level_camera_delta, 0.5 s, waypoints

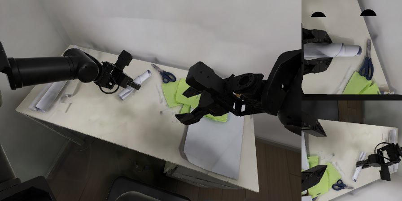R 109 466 245, -42 86 29, 36 -13 92, 79. L -82 659 478, 34 86 39, 74 0 -67, 36. Camera 701, 0 87 50, 100 0 0

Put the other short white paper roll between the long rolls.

R500500500500500500501 L427412494500492497496
